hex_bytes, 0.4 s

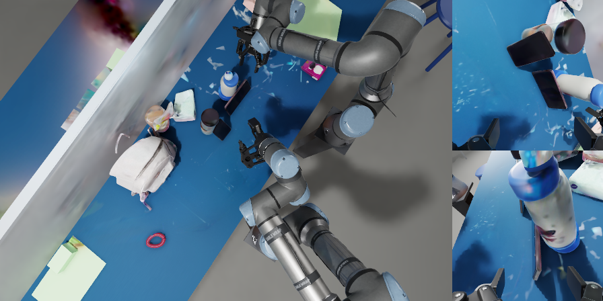R 92 1326 500, -20 66 -73, -77 35 53, 76. L 103 1202 204, -22 87 45, -38 -50 78, 87. Camera 1452, 0 99 11, 100 0 0

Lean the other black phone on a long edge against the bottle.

7FE7FD80D7F47F2801001800800800800800800000
